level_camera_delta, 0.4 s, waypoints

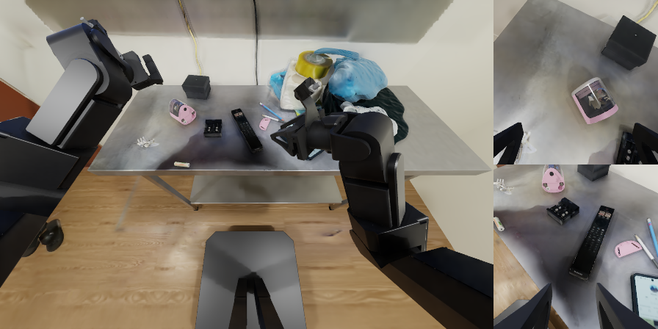R 85 265 248, -60 55 57, 69 -1 73, 40. L -306 240 403, -13 76 64, 91 -16 38, 99. Base. Camera 423, 0 87 50, 100 0 0

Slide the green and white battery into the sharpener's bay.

R368533489496459493499 L514516541457473481500 B500500500
